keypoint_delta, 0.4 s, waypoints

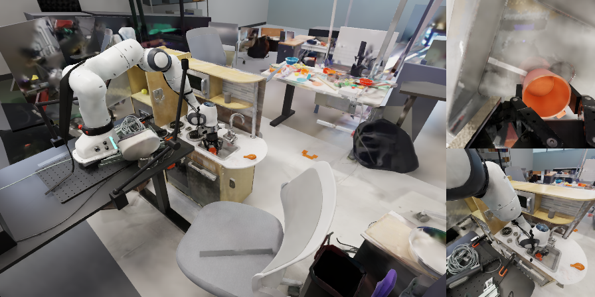R -61 944 1232, 5 100 -3, 96 -5 -29, 58. Camera 903, 0 60 80, 100 -1 0

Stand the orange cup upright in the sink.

R500505499483502505517500495
